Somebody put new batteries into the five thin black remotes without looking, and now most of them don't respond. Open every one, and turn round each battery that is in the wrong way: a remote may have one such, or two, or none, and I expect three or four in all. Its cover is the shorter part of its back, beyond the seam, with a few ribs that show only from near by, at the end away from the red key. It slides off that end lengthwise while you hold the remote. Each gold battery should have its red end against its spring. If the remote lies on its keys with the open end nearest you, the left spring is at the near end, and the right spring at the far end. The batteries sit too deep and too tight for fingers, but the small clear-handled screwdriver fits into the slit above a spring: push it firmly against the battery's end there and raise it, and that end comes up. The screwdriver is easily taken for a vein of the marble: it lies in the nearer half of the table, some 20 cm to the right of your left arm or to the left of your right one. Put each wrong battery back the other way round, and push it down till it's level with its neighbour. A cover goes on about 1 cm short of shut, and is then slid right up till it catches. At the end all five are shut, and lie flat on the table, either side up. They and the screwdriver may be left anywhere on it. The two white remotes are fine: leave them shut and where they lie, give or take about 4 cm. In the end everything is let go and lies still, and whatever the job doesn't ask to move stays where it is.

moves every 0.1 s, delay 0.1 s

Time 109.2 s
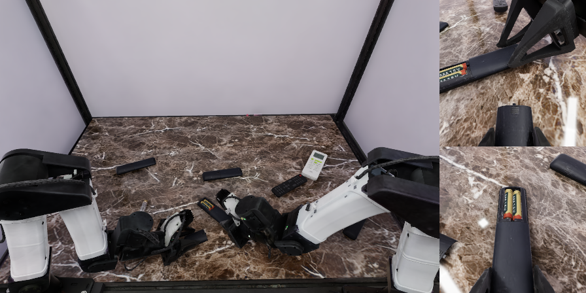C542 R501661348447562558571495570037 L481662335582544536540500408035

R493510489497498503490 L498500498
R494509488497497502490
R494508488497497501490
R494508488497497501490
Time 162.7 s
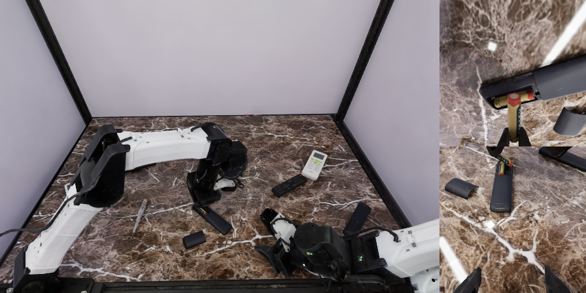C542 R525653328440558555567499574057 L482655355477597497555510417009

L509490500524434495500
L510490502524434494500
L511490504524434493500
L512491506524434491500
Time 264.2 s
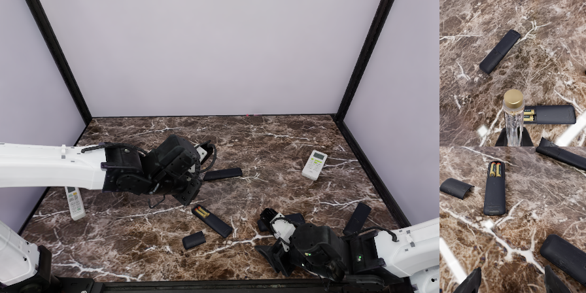C542 R526653329442559557569499572057 L481630357531582547579506438013

L434545491444471522490
L429547488446469519490
L427548487449469516490
L427548484457472513490
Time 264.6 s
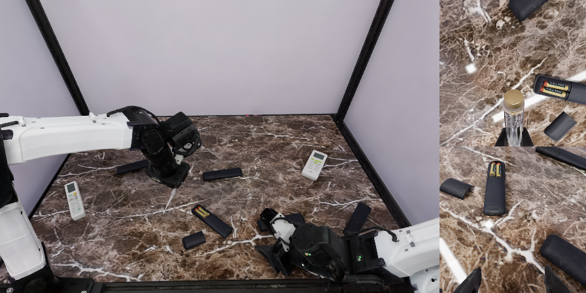C542 R526653329442559557569499572057 L462642363507599511593498464013

L431546483465476510490
L443542479475483506490
L451542473481488505490
L467538472486494504490
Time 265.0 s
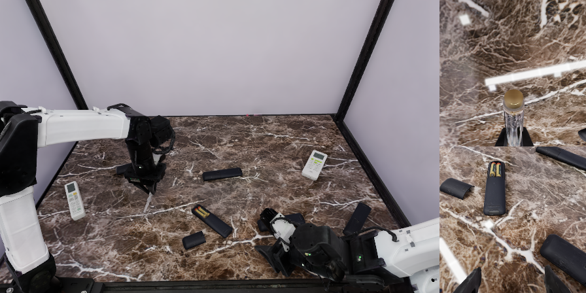C542 R526653329442559557569499572057 L443653362500599487599499487013

L480532477490497503490
L489524483492499501490
L492521485492499501490
L492517485492499502490
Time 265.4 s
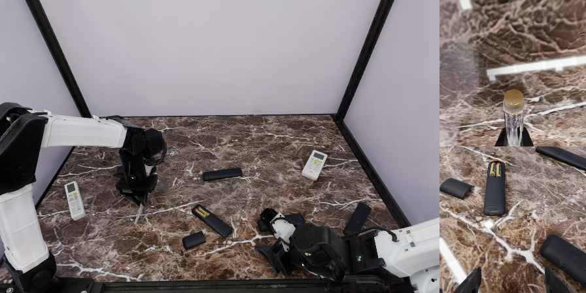C542 R526653329442559557569499572057 L439659360499599484599499488013

L492515484492499502490
L492513483492499502490
L492511483492499502490
L492510484492499502490
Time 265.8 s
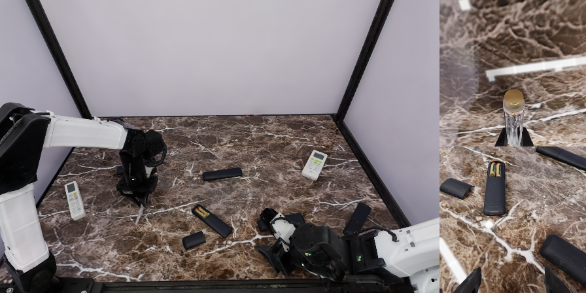C542 R526653329442559557569499572057 L439660360499599484599499488013

L492510484492499502490
L492509486493499502490
L494506490495499502490
L497502494497500501490
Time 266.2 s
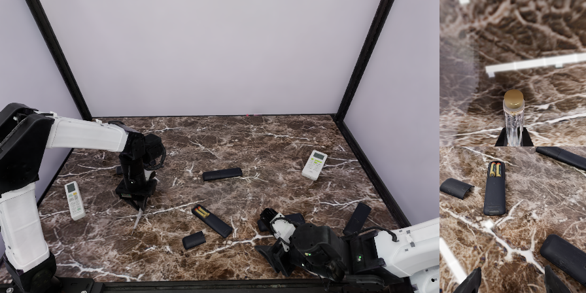C542 R526653329442559557569499572057 L438663357498598479599499489013

L499500497
L499499497
L499499497
L499499498
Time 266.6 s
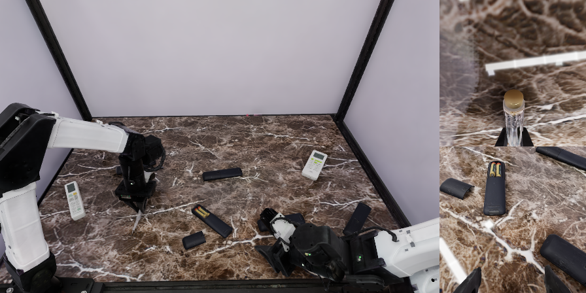C542 R526653329442559557569499572057 L438663357498598478599499489013

hold
hold
hold
hold
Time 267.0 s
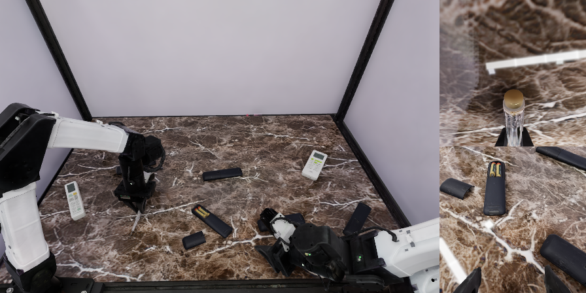C542 R526653329442559557569499572057 L437663356498597477599500489013

hold
L500500501500500500516
L500500501500500500516
L500500501500500500514
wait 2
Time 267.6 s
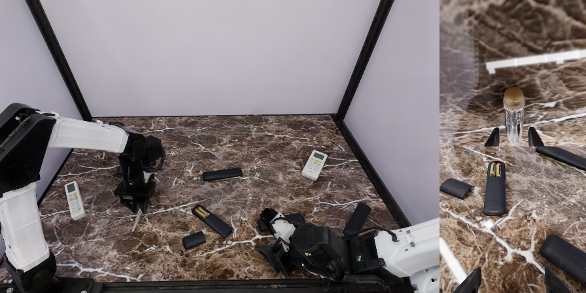C542 R526653329442559557569499572057 L437663356498597477599500489027

hold
L500490498499496502500
L498481495498492504500
L513472500504481504500
L529466506510472503500
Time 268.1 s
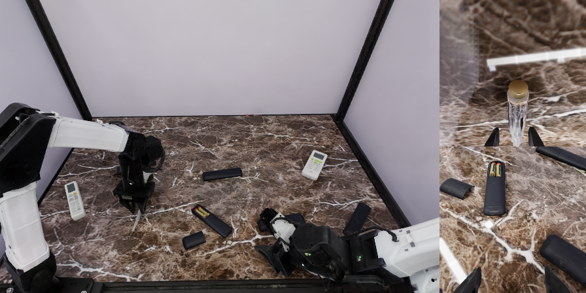C542 R526653329442559557569499572057 L436661355496597474600503494027

L550466508516464500500
L564467506519460498500
L571473504519455495500
L574479507519451492500
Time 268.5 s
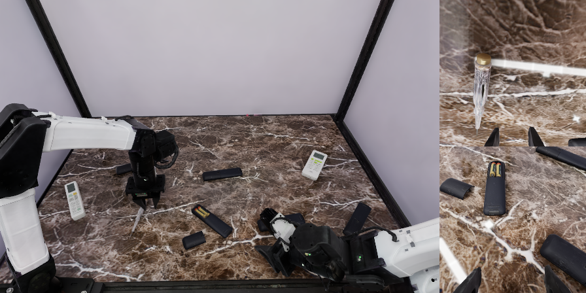C542 R526653329442559557569499572057 L452654353500599484597504523027

L578484509517448488500
L582487511515447484500
L578496510512454483500
L573504508509462483500
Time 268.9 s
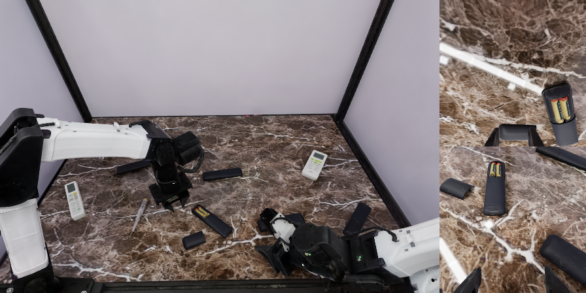C542 R526653329442559557569499572057 L473651352512599499580491559027

L550511506506474488500
L532512506505483492500
L519505508504489494500
L513500508505493496500
